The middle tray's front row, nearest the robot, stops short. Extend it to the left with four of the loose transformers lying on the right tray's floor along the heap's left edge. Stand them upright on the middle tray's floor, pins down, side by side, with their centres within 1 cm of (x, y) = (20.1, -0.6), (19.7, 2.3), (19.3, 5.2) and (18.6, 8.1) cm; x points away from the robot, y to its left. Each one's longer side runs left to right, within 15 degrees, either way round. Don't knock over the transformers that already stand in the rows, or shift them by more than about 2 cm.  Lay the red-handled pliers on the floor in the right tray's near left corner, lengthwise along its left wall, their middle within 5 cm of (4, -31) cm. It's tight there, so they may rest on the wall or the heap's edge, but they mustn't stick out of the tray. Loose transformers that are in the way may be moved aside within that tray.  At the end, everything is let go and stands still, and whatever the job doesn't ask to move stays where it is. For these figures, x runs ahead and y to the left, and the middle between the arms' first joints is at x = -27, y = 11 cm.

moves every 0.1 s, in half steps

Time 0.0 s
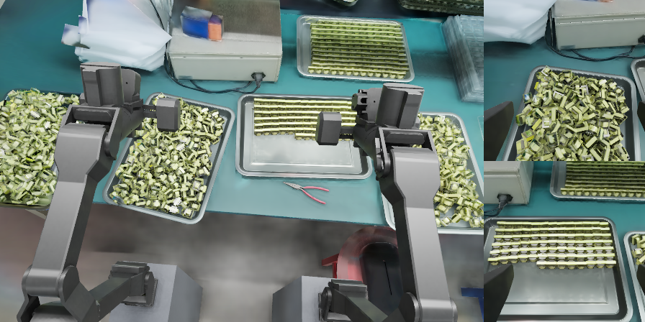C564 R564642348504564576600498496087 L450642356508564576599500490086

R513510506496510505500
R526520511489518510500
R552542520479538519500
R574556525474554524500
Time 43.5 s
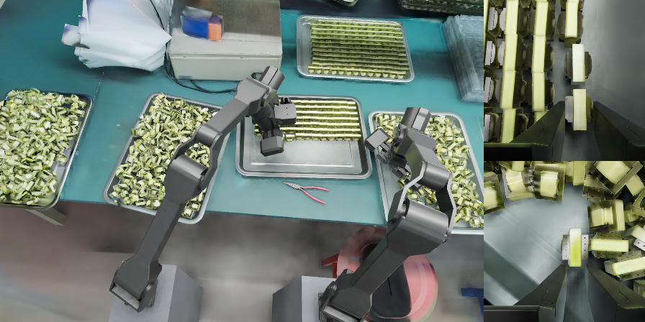C564 R616709352534592521560496420009 L532710374545589499502497400015

R498502499500500500486
R500502500500500500495
hold
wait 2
R498486499 L501500498498502499514
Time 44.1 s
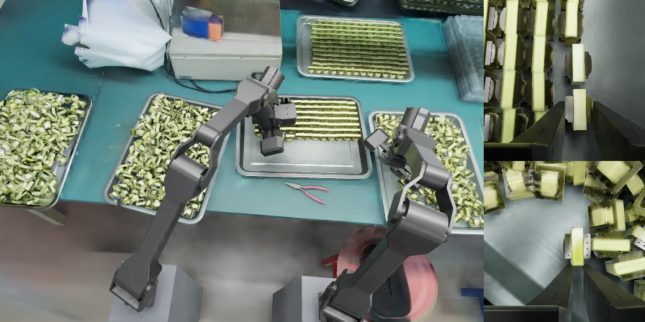C564 R616709351534592521560496420004 L532710374545589498502497400016

R497472501 L500500500500500500509
R492452509506502501496 L497486501500500500505
R487442516513504501496 L492474503
R470448535524508504496 L487448499501496498500
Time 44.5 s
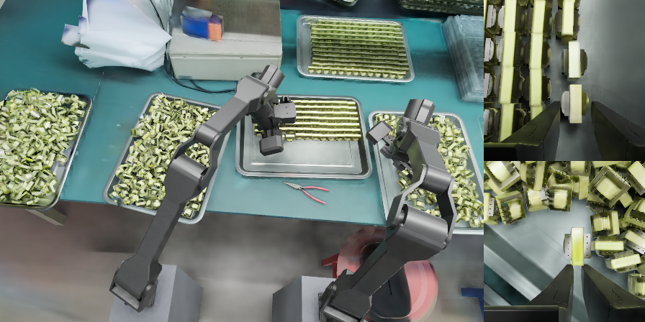C564 R614700354535590525558500419004 L531707374544590497503496400021

R457456549534512506496 L485428496500490496500
R436464564546512513496 L483416495496480494500
R426464571555512519496 L482416490491470496500
R406456573562512529496 L484416487485462494500
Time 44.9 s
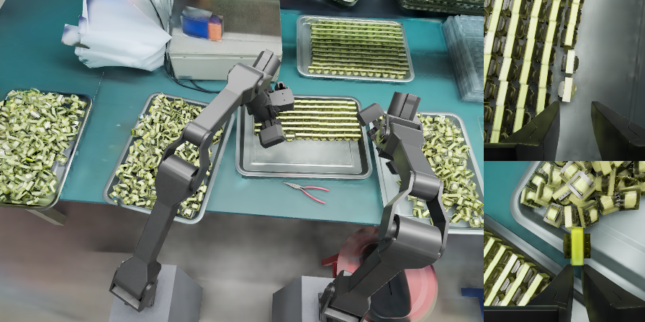C564 R601693366530581550549532419004 L528692372546589501518492402021

R390448573565510537496 L483412484482456492500
R373432563569506547496 L480402476480450491512
R362422552570500554496 L475396472478444491512
R348414528566492563496 L472392464475440487506
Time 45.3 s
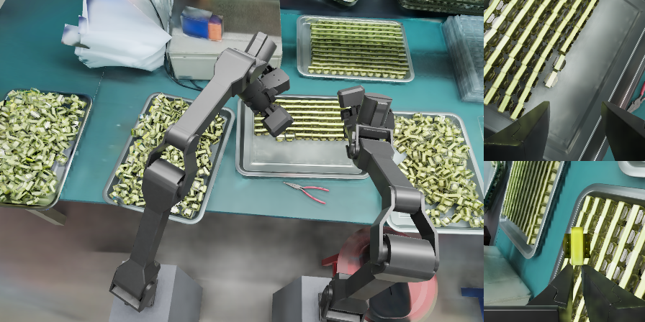C564 R575680378510556582526578443004 L524673367549587506551477417035

R345406512563486571496 L467392460473438486500
R342400482555476574496 L463392454471436486500
R343398461551468579496 L464392447470436483500
R352398434543460577496 L461398444470436483500
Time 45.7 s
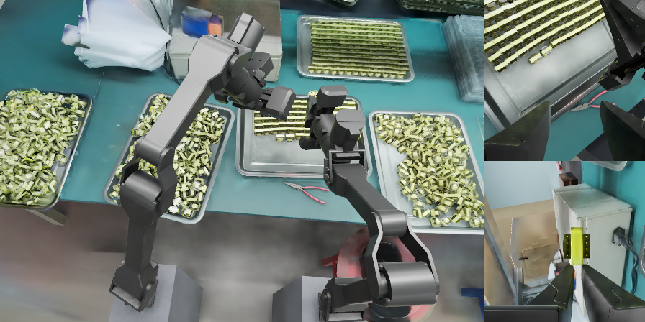C564 R544661375476518595484596478004 L517652358553584513578458453034

R362402417537456575496 L459404443469438482500
R381410401529452569496 L458412441471442481500
R397420390522448564496 L458418441473444482500
R417432388518448555496 L461428444475450483500
